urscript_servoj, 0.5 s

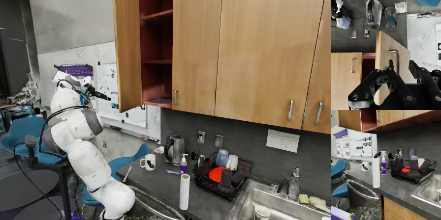R joints -17 -25 56 -93 -38 99 72, 443 291 607, 74 -47 -48, 53 85 -1, 39. Camera -590 -442 794, 93 29 -22, 29 -96 0
servoj([-0.2918, -0.4433, 0.9810, -1.6268, -0.6640, 1.7355, 1.2507])
rq_move(142)

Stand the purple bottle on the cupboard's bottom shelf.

servoj([0.0373, -0.8172, 0.5300, -2.1115, -0.6356, 2.0682, 1.1124])
rq_move(0)
